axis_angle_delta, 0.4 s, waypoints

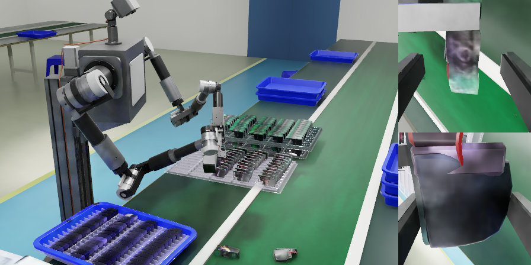R 407 -125 147, 0 72 -70, -1 -70 -72, 46. L 432 -92 176, 8 -69 -72, 0 72 -70, 45. Camera 528 -1777 873, -10 93 -34, 99 10 0

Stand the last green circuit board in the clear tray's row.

right rotation: -0.56 -0.63 0.54 0.3; gripper: 3.3
left position: 0.5 -1.9 -1.8; rotation: -0.90 -0.37 -0.22 0.2; gripper: 4.4
